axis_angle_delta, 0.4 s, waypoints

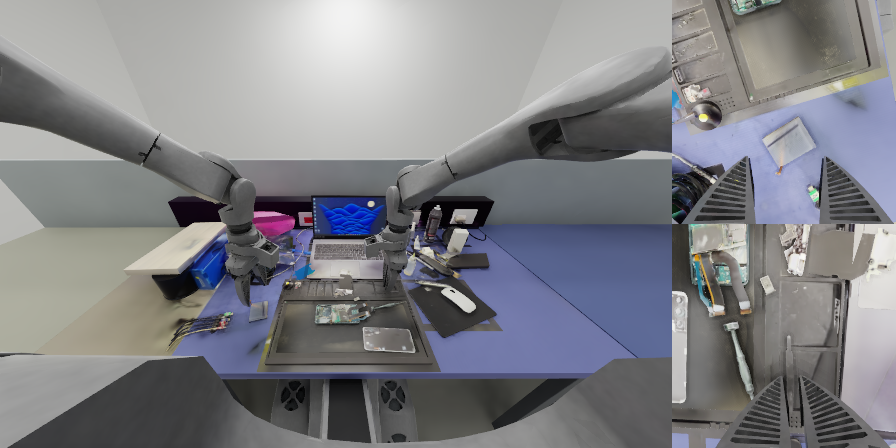R 236 -157 37, -3 0 -100, 100 8 -3, 14. L 169 284 85, 0 7 -100, -96 28 2, 74. Base. Camera -236 26 573, 86 0 -51, 0 -100 0

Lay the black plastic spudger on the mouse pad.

right position: 0.1 0.0 0.1; rotation: -0.25 -0.57 0.78 0.3; gripper: 1.5
left position: 0.6 -1.2 0.4; rotation: -0.51 0.01 -0.86 5.5; gripper: 7.5
base: -0.1 0.0 0.0
